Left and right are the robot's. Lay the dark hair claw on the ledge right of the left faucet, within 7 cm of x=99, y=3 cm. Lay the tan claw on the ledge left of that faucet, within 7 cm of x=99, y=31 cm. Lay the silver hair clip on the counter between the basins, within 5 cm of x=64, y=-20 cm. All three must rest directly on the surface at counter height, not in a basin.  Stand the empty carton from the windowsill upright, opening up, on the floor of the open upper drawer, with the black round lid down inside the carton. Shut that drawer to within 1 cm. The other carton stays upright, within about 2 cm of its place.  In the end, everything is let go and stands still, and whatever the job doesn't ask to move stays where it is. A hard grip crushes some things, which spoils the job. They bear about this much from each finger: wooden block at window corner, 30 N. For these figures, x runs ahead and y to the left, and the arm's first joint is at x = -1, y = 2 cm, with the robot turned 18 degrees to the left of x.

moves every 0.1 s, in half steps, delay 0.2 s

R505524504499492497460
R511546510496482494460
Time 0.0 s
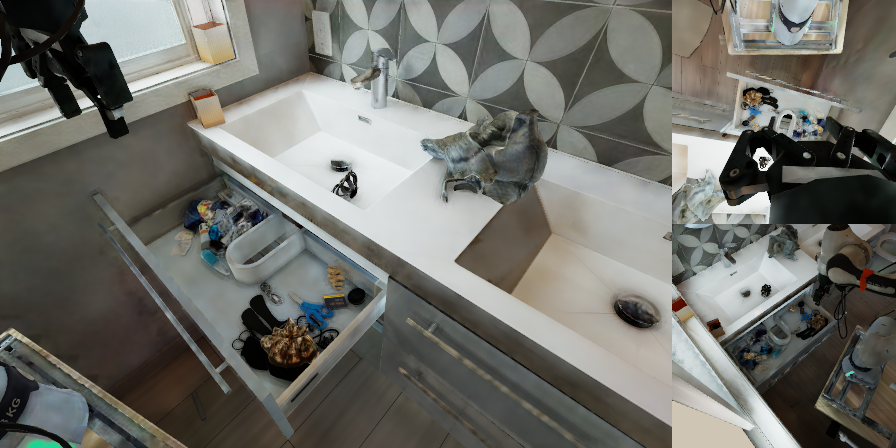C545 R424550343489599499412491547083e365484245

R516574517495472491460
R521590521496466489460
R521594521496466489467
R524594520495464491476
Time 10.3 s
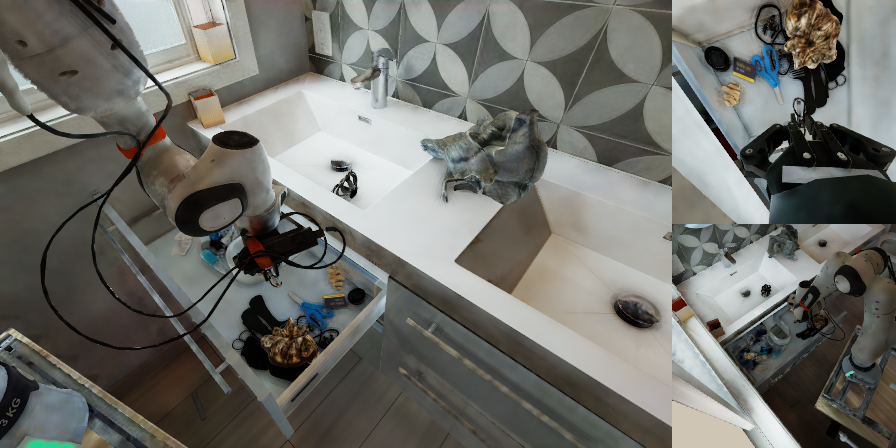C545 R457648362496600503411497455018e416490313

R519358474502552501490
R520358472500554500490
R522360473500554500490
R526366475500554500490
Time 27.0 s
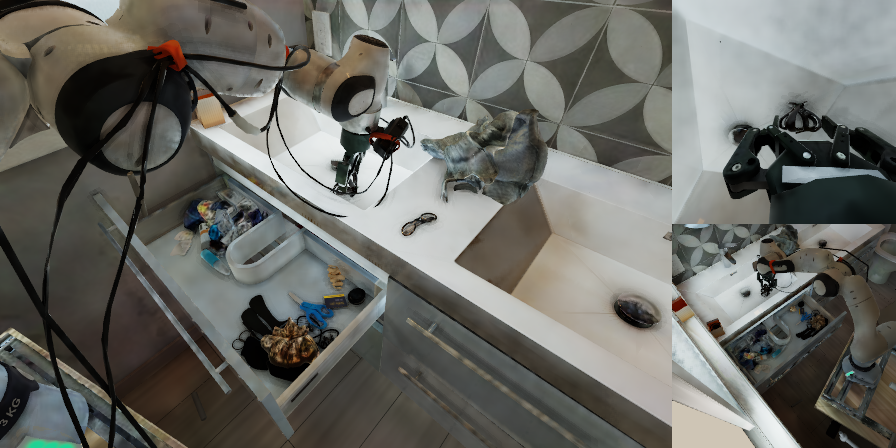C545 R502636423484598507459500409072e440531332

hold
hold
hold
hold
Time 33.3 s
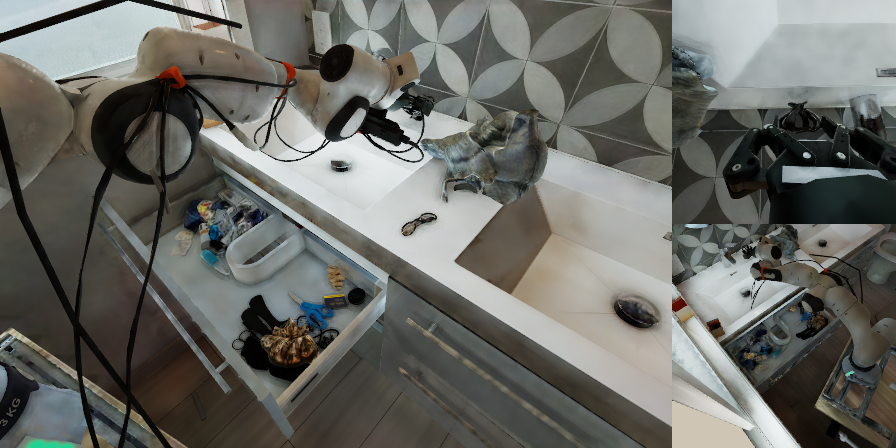C545 R549602457558555560429498570072e434549343

R495526520500496496490
R496520518500496496490
R497514516498496495490
R497510516498496495490
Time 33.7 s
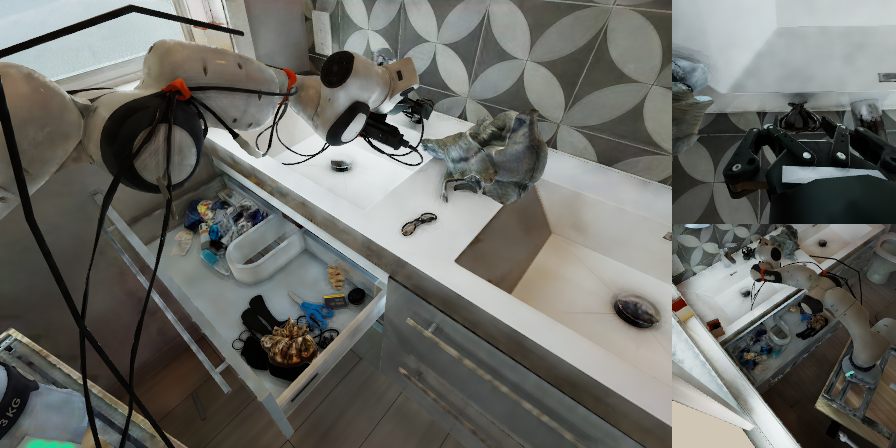C545 R549605458558554561429498570072e434552343

R497510516498496495490
R495512515500496496490
R498508514
R498502513
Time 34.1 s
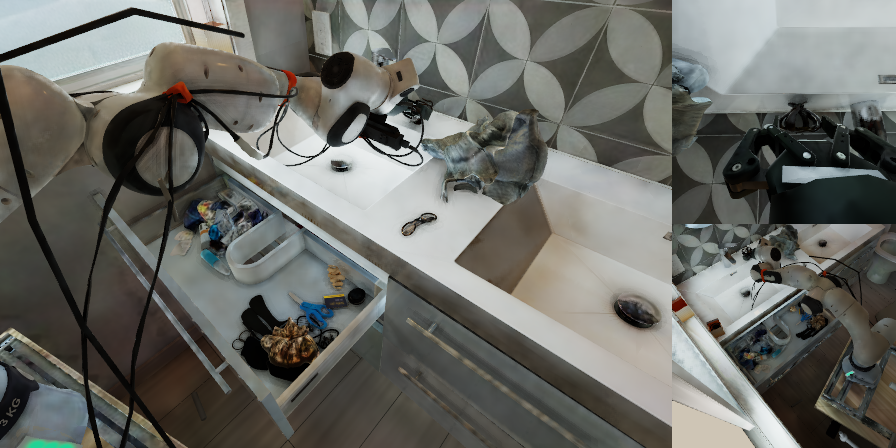C545 R548606459558555560428499569072e434554343

R498502508
hold
hold
hold
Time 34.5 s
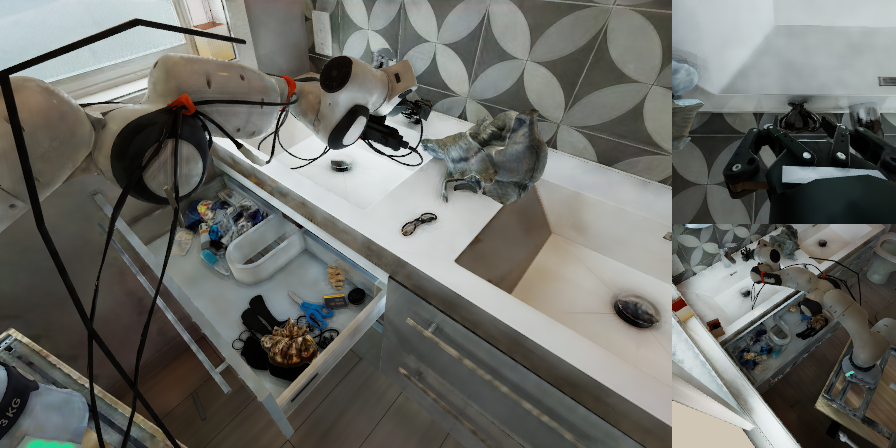C545 R548606460558553562427500569072e434557343

hold
hold
hold
R499502497499500502514
R499502497497500501512
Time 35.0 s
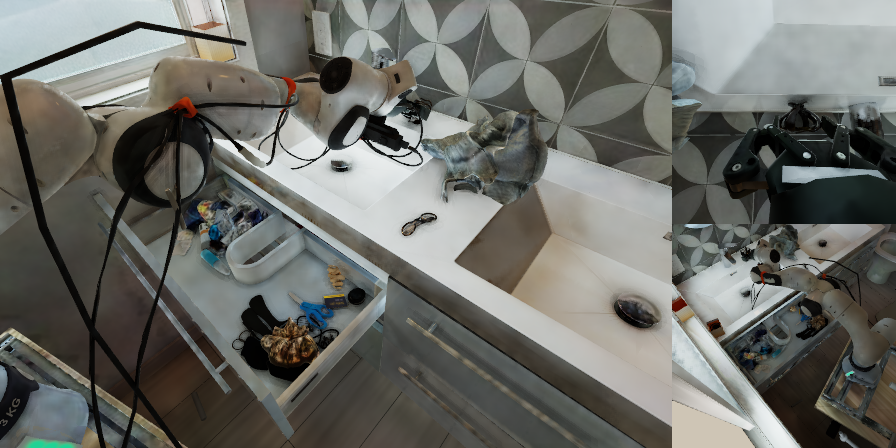C545 R548606460558553562427500569072e434557343

R499502497497500501512
R501496498498500499506
R503490499
R503486499
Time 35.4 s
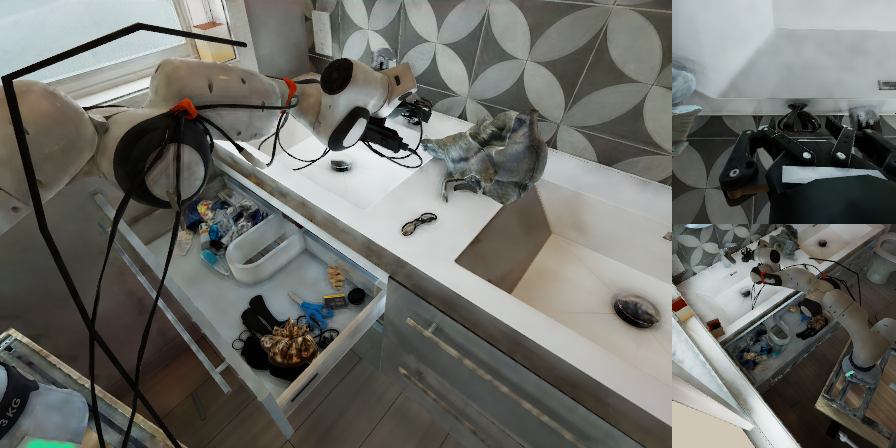C545 R548607460558554561427500569083e434558343

R502486501
R502488501
R500488500
R500492500
hold
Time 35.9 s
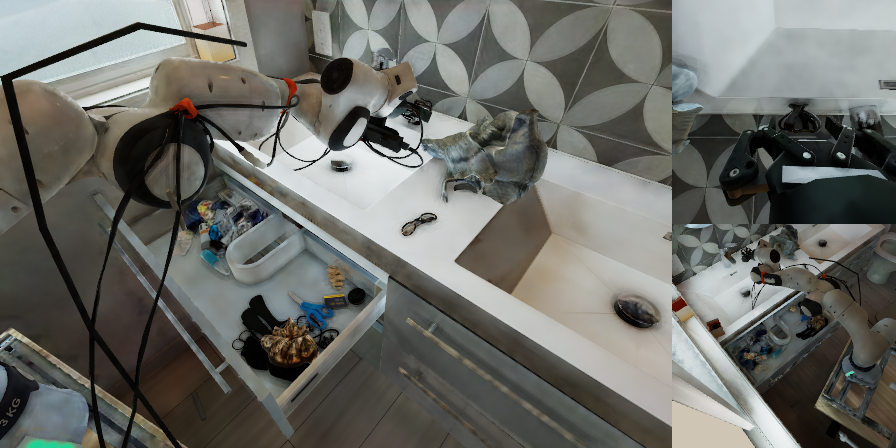C545 R548607460558554561427500569083e434557343

hold
R496504498
R496504500
R496504500
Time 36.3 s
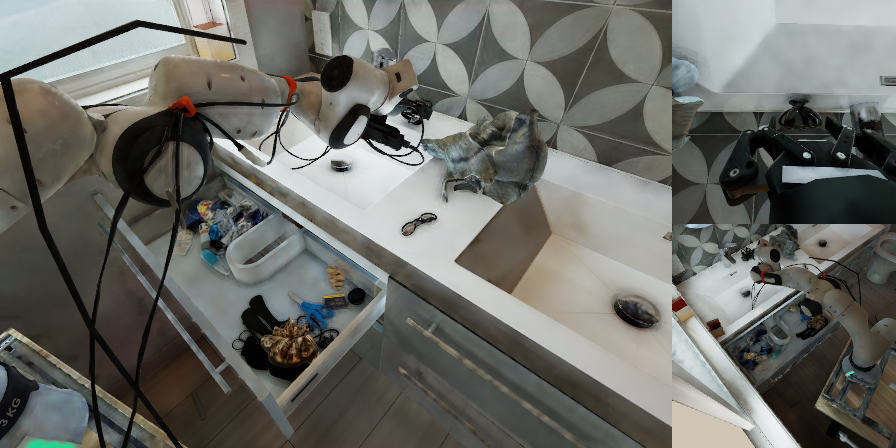C545 R549605460558553561427500569083e434557343

hold
hold
hold
R486484482
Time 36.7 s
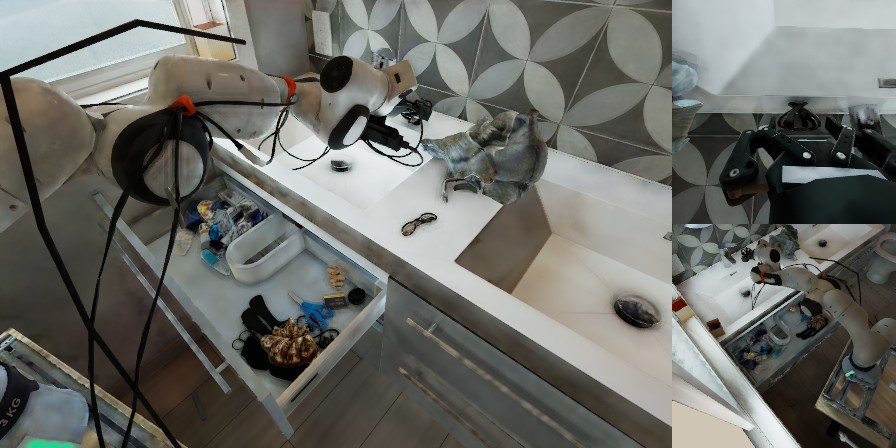C545 R548606460558554561427501569083e434556343

R470468466
R442448441
R417432420498498504500
R400450407490496511500
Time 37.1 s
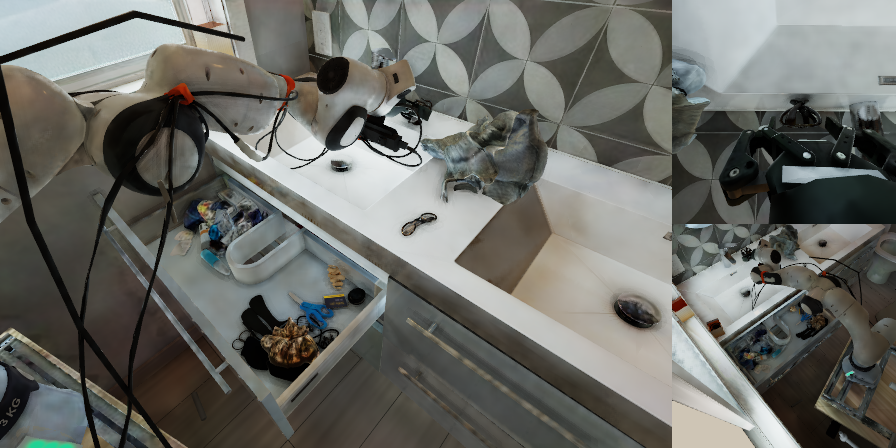C545 R547601458561550562429500570083e433546342

R382516390476496522500
R388604397467494526500
R404656409468496525500
R431646431473496518500
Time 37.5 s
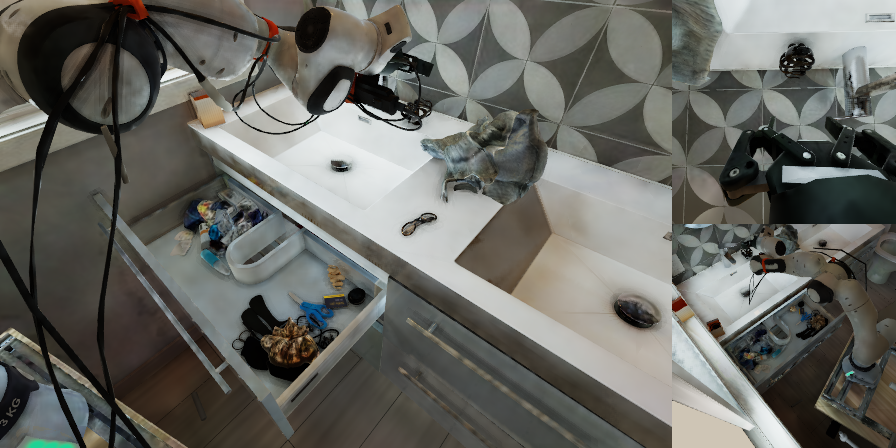C545 R543575453563543565429498570083e431526338

R447566439484498510500
R465506461491496505500
R457476455489496510500
R446472445486494515500
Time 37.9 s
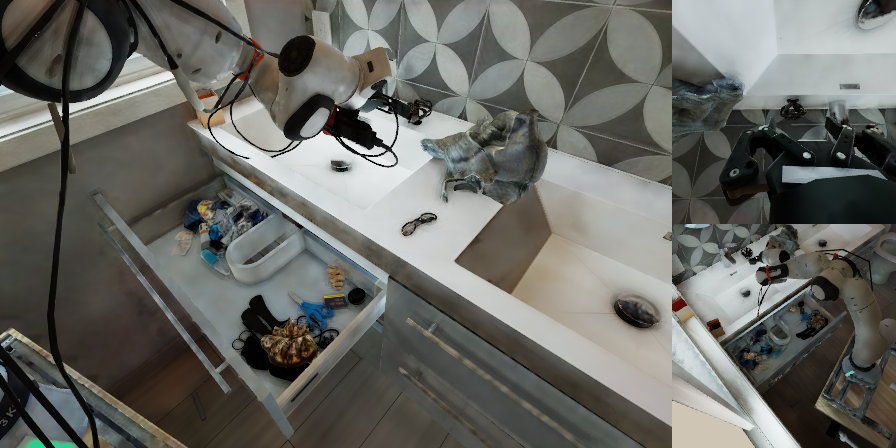C545 R531596442557558558429500570083e428515334

R435480433481494520500
R443484444485494517500
R437488441484492519500
R431490440483492521500
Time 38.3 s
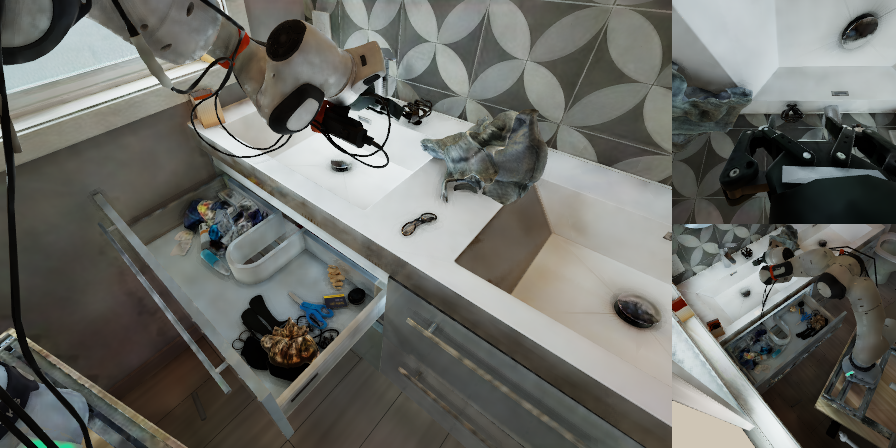C545 R524593434552565555428499570083e423506329

R428492434482492523500
R442488450487492518500
R439488451489492519462
R435490451488492521462
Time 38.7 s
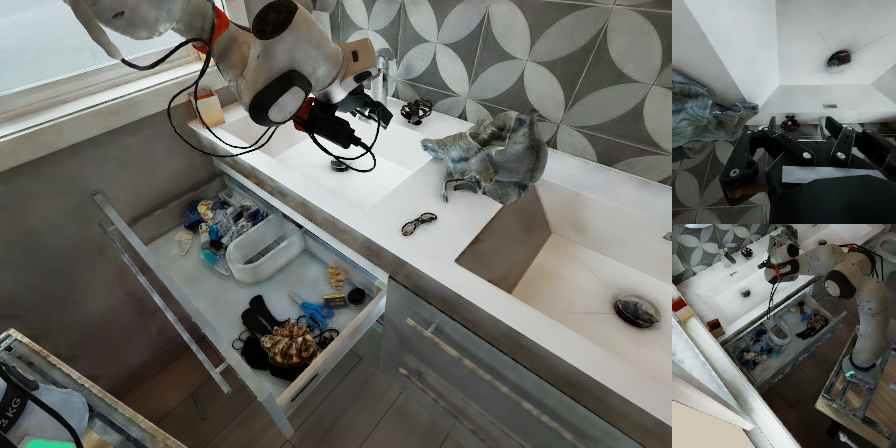C545 R516593424544574550427497568083e418497323

R429492444486490524464
R445488458489492519473
R445486458491494518481
R440490458494498517490
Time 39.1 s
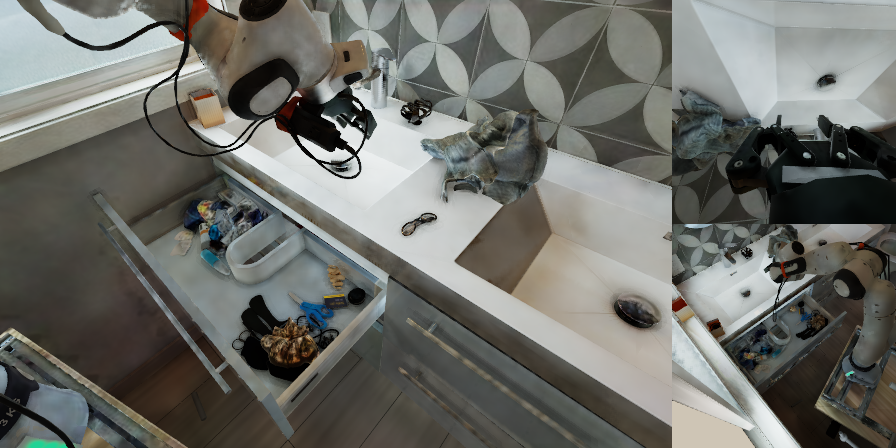C545 R506594414535582546426494567055e413490316

R434496453493500519500
R446494465497500516500
R446494465498502514500
R444496464497502516500
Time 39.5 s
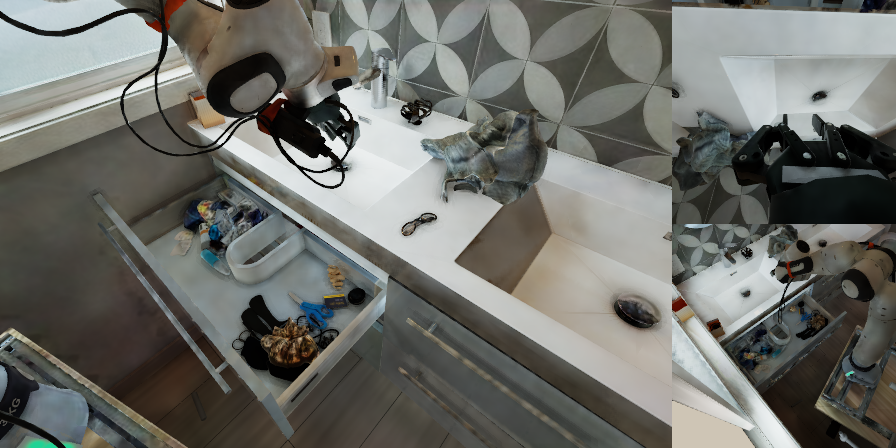C545 R499595406529586542427491568044e409486311

R439500457496504518500
R451496472496502513500
R450494469497504512500
R447494468494506513500
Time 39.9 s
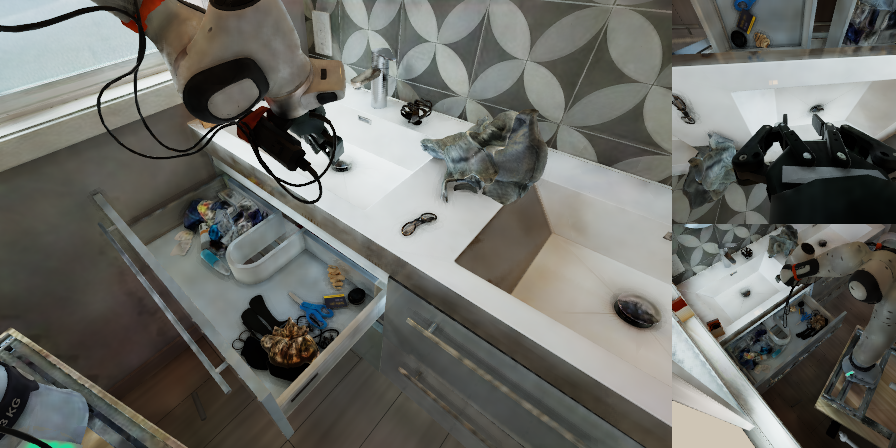C545 R489599396522590537430487571044e404482306

R441498461491506514500
R456492472493504510500
R457494470494504508500
R454498467491506509500
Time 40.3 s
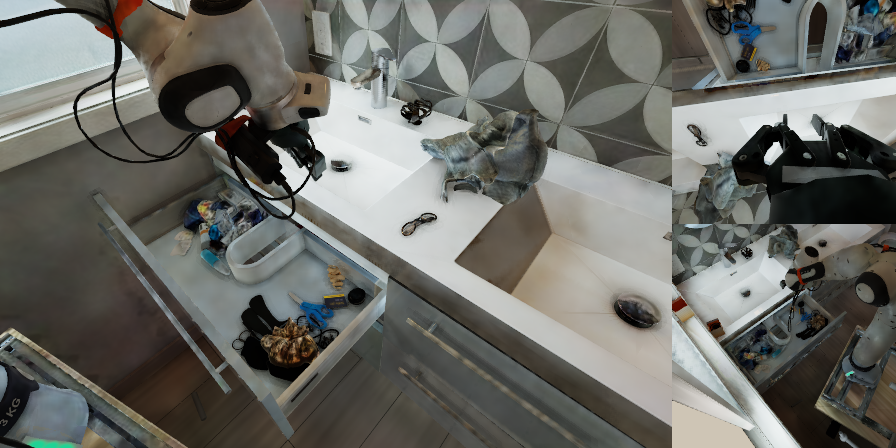C545 R480602387517593532435486575044e400479301

R448504460489508510500
R461498475492506507500
R469508476494512504500
R476520477496518503500
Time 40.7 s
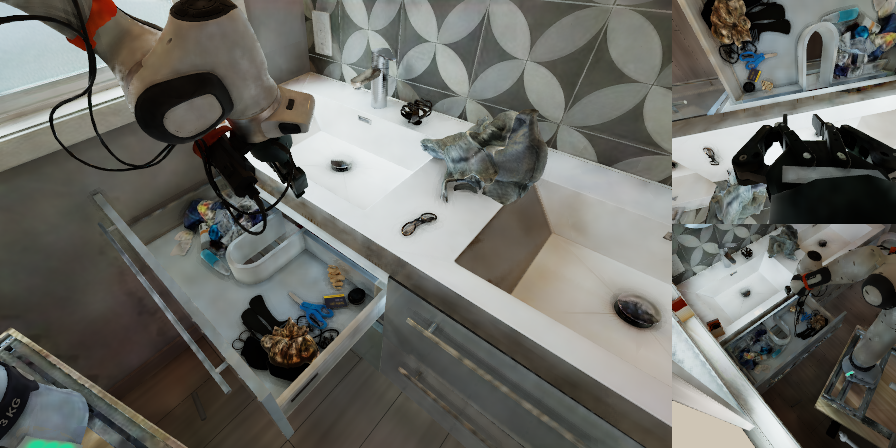C545 R473605380513595527439487578044e397478297

R483522485497516501500
R496534494503524493500
R508542502509532486500
R519560507513540482500
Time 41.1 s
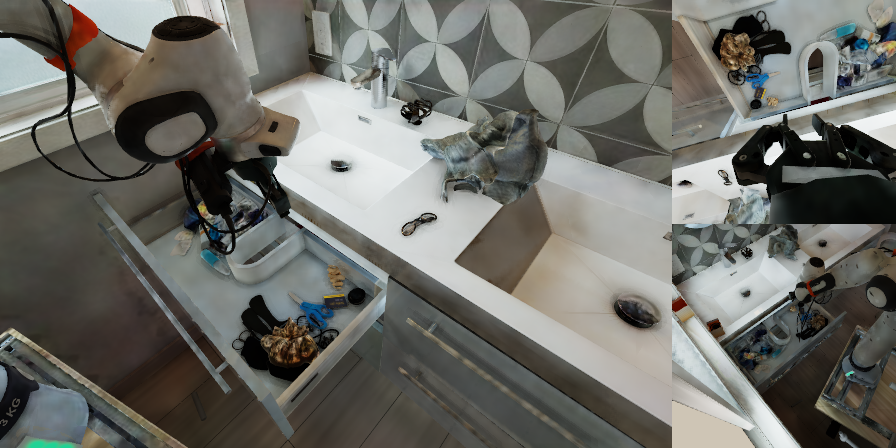C545 R466612371512597521449488585044e396477296

R525576512515542483500
R529560523511530487500
R536566526512530488500
R543568530516534485500
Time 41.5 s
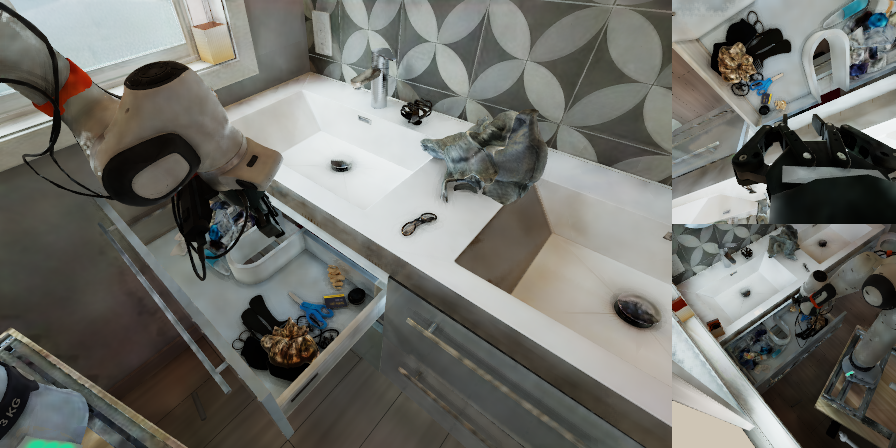C545 R465620367522595523465486593044e398478299

R542554532513526486500
R545568531514530489500
R548576534517534488500
R546560538516526490500
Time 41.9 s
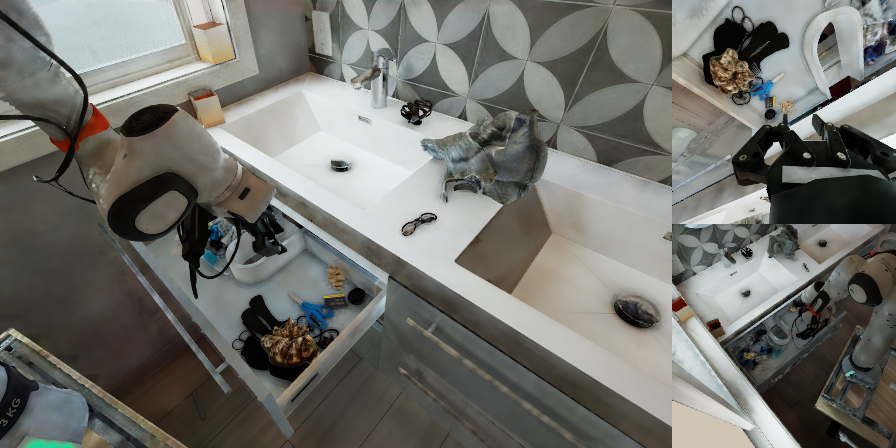C545 R466630366531592524481482596044e404484310

R551572542511522490500
R561580547511520492500
R566576552509518491500
R571582559504514491500
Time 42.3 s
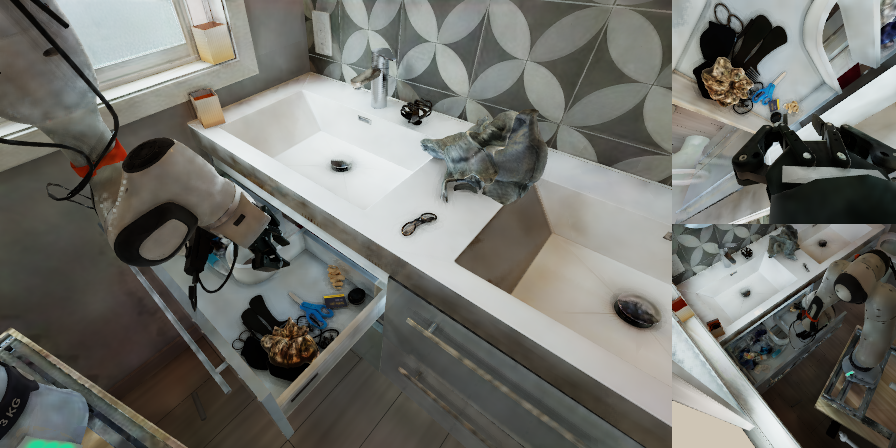C545 R468638364537590524493477597044e409490319

R572580562503508490500
R571576565500506491500
R563568566500504491500
R556560563500502491500
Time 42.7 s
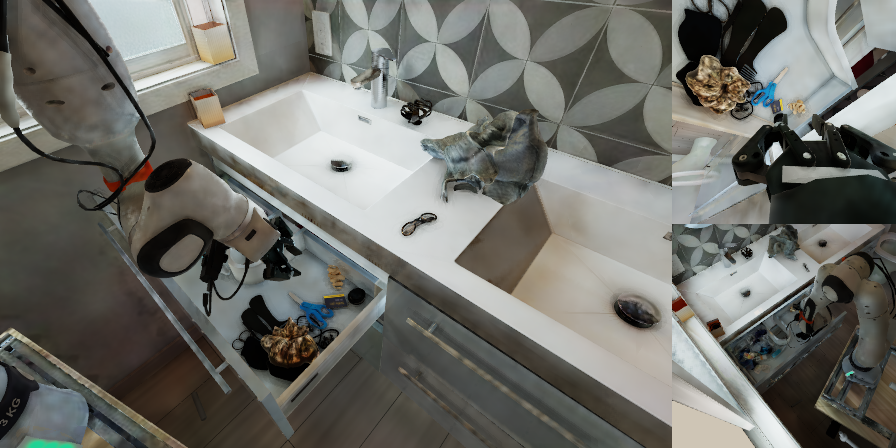C545 R474648366541589521500477597044e414499328

R546544556500500491500
R544536552500500491500
R543532550502500492500
R541530549502498492500
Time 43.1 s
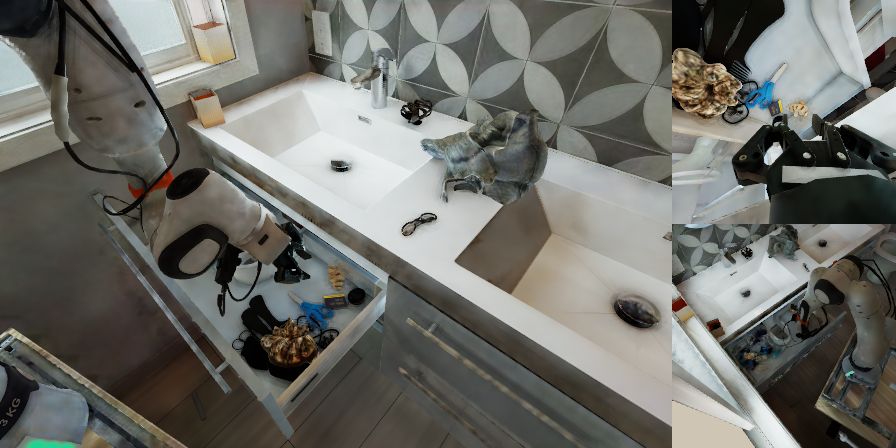C545 R477654368543588519501478598044e416505334

R542530547501498494500e499548539
R541530544499500493500e496548540
R537532547499498493500
R532532549
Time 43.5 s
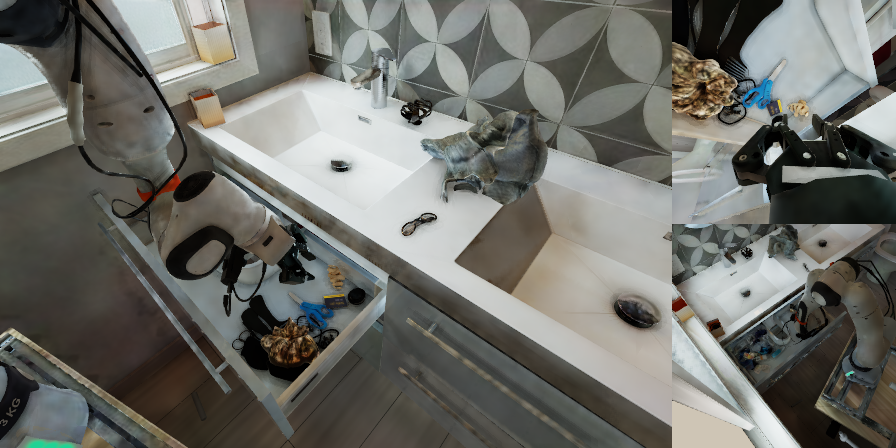C545 R480656369544588518502479598044e416508336

R529528545
R528522543
R527518540
R525516541
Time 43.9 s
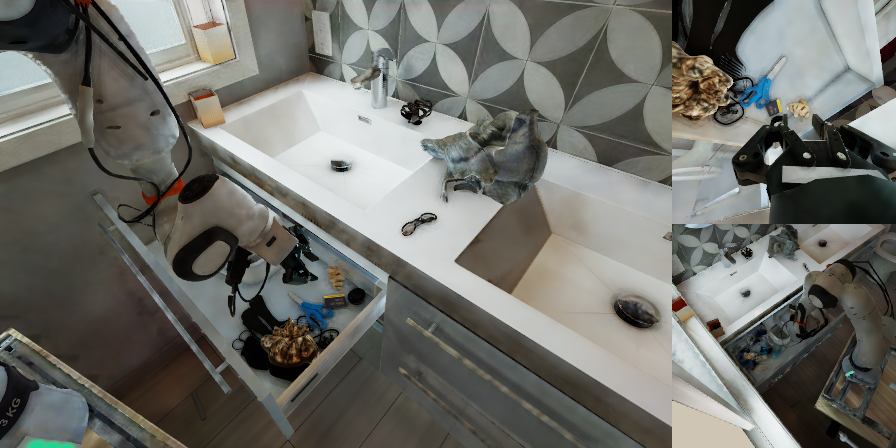C545 R481658370545587518501480598044e416511339

R522514537
R519508534
R516500528
R513496520
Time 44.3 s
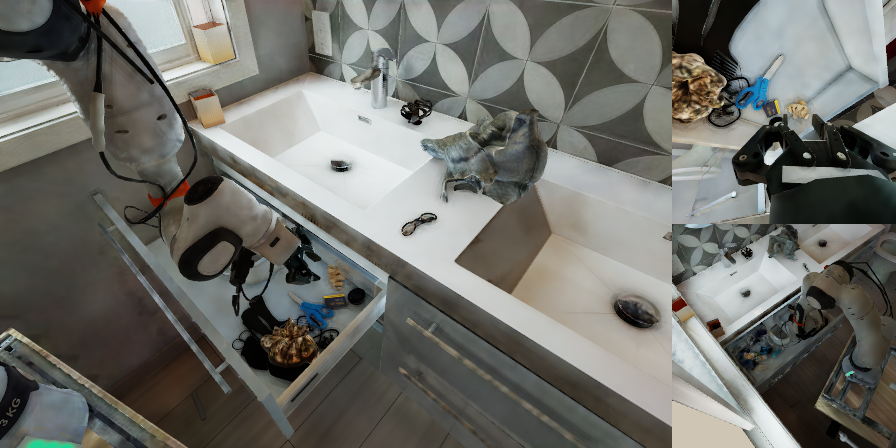C545 R483660373546587518501480598044e416513340

R506492510
R502492501
R498494495
R496496494
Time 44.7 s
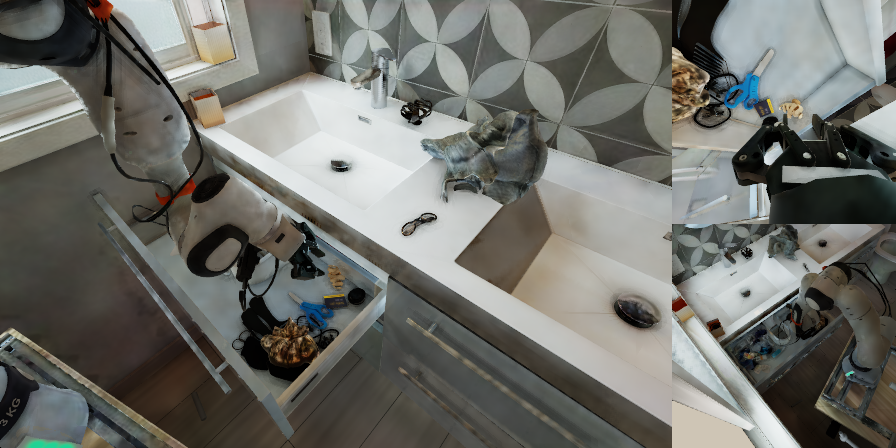C545 R484660376547586519501479598044e416515341

R496496494
R496496494
R496496494
R496496494
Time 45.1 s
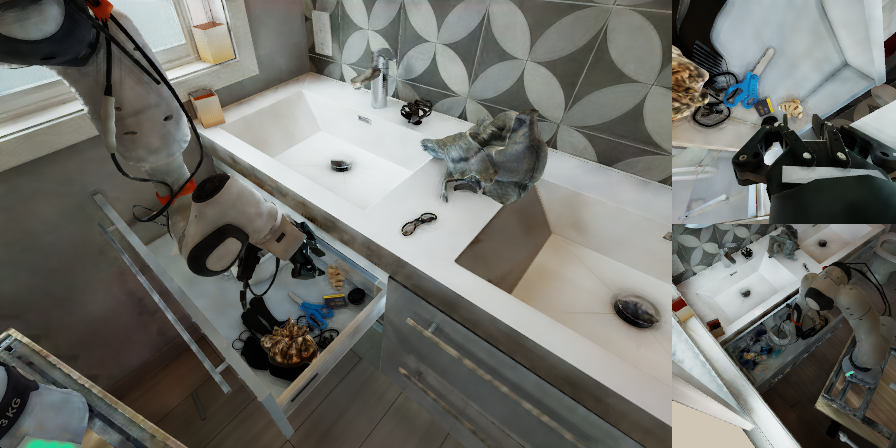C545 R484660376547587518500479598044e416515341

R496496494
R497496496
R497494496
R498494499
R498496499
hold
